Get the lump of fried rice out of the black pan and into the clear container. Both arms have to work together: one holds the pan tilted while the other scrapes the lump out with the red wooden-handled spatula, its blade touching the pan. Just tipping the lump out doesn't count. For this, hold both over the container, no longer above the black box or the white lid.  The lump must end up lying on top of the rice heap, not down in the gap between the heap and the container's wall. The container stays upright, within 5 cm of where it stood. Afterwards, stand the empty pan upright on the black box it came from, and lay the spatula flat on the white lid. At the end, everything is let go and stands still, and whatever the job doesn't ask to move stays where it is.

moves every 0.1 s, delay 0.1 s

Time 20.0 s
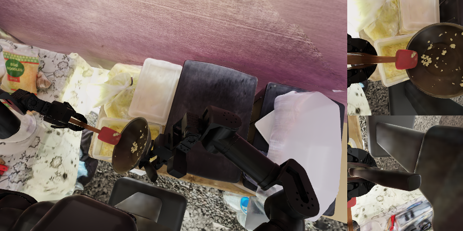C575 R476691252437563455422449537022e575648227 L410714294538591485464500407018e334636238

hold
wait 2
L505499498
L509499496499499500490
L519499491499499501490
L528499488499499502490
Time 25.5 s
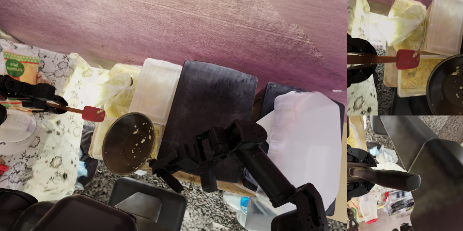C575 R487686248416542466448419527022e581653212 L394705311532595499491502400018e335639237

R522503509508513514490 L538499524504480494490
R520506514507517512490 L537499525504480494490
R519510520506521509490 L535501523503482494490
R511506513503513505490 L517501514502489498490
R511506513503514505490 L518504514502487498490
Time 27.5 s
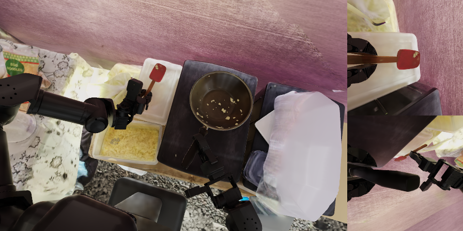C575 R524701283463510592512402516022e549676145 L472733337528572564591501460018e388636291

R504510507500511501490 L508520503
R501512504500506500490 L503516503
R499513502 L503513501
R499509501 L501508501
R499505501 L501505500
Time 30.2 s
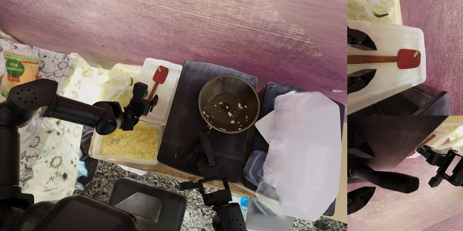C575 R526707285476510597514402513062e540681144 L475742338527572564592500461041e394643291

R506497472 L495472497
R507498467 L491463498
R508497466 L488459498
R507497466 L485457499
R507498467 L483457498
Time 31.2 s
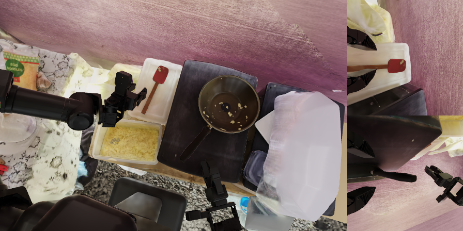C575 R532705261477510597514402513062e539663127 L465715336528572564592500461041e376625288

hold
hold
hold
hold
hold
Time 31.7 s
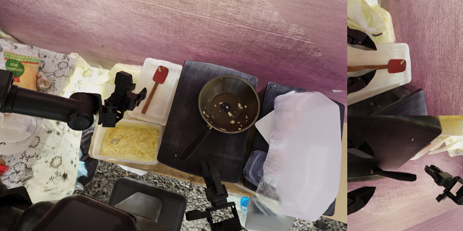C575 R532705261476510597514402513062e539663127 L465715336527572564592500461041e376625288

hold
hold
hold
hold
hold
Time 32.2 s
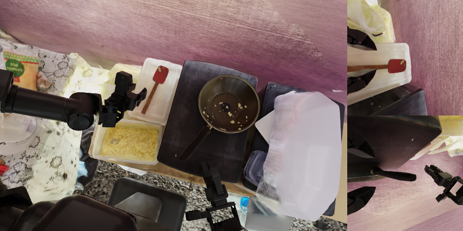C575 R532705261476510597514402513062e539663127 L465715336527572564592500461041e376625288

hold
hold
hold
hold
hold
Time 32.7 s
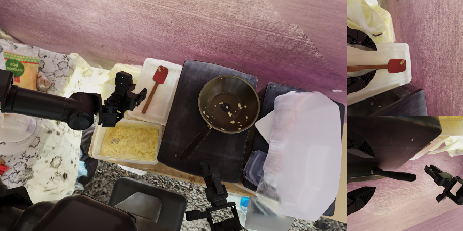C575 R532705261476510597514402513062e539663127 L465715336527572564592500461041e376625288

done
